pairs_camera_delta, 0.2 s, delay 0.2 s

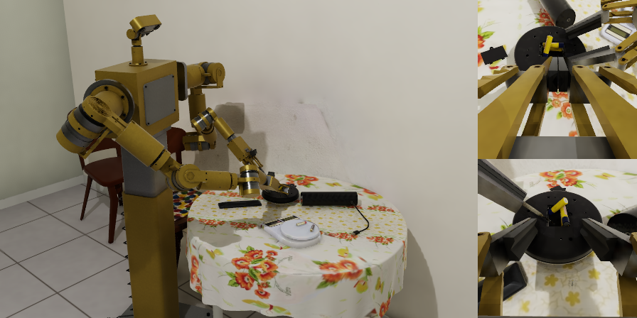R 164 136 2041, 35 26 90, 91 14 -39, 63. L 118 93 2079, 63 77 -8, -40 24 -88, 1. Camera 875, 0 -94 -34

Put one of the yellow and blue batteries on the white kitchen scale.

R: position x=-2 y=-19 z=-6 rotation rx=+0.9 ry=+1.1 rz=+2.9 grip=-1 | L: position x=+0 y=+0 z=+0 grip=-1
